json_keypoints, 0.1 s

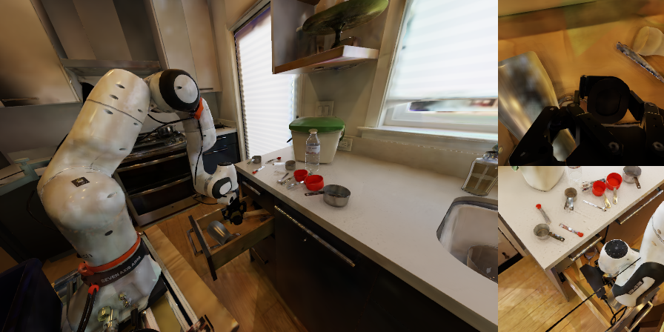R 454 56 -235, 3 0 -100, 92 -40 2, 64. Camera 48 -487 379, 65 64 -40, 67 -73 -9
{"arm": {"points": [450.4, 56.0, -114.8, 415.5, 73.1, -235.8, 492.2, 39.5, -233.7]}}

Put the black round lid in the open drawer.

{"arm": {"points": [461.0, 57.3, -146.9, 446.4, 65.1, -267.7, 486.0, 47.2, -265.8]}}
